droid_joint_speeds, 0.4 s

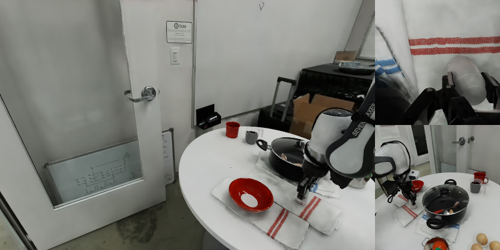R joints 10 54 -1 -124 13 178 -4, 482 56 50, -1 0 -100, 0 100 0, 37. Camera 345 714 602, 71 -53 -46, -59 -81 1

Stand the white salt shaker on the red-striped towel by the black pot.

[0.00, 0.00, 0.00, 0.00, 0.04, 0.00, -0.03, 1.00]
